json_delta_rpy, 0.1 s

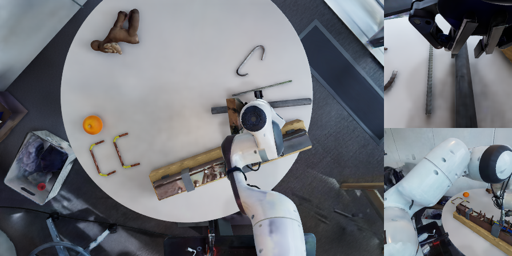R 699 -24 23, 3 -29 -96, -99 -15 1, 45. Camera 757 231 1100, -13 1 -99, 1 -100 -1

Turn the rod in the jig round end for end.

{"arm": {"position": {"x": -0.3, "y": 0.5, "z": 11.8}, "grip": 0.50}}
